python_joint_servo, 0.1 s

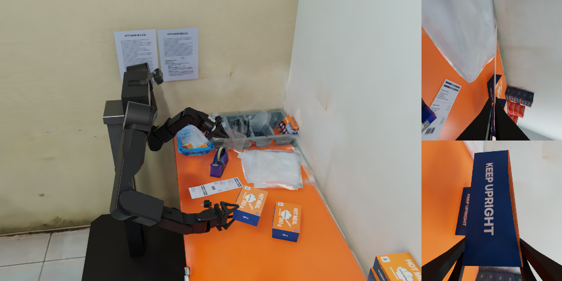R joints 18 58 13 -83 33 -27 -19, 377 -443 131, 93 35 -10, 10 3 99, 58. L joints 9 6 -22 123 76 67 -18, 420 14 202, 79 -44 -42, 36 -22 91, 3. Camera 120 -1542 1262, 11 82 -56, 99 -14 0
right.servo_j([0.308, 1.016, 0.232, -1.440, 0.572, -0.469, -0.334])
right.gripper.move(0.058)
left.servo_j([0.150, 0.099, -0.382, 2.139, 1.326, 1.169, -0.315])
left.gripper.move(0.003)

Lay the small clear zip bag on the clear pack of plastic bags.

right.servo_j([0.063, 0.965, 0.291, -1.303, 0.582, -0.368, -0.401])
right.gripper.move(0.052)
left.servo_j([0.337, 0.129, -0.333, 1.862, 1.348, 1.162, -0.328])
left.gripper.move(0.000)
